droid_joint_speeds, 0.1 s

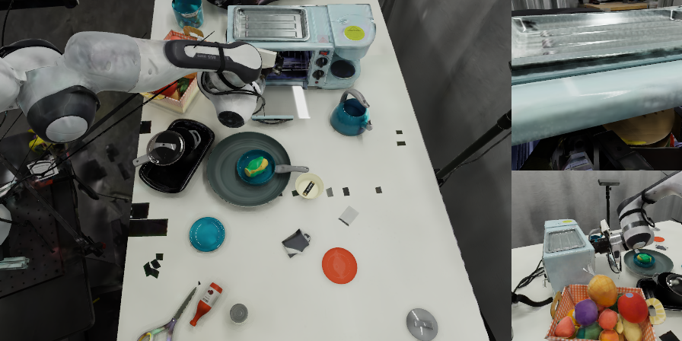R joints 11 79 1 -49 116 136 45, 867 290 135, 62 76 -19, 77 -63 -1, 64. Camera 519 -478 935, 17 42 -89, 93 -37 1

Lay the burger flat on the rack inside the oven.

[-0.01, -0.02, 0.01, -0.04, 0.01, -0.01, -0.03, 0.73]
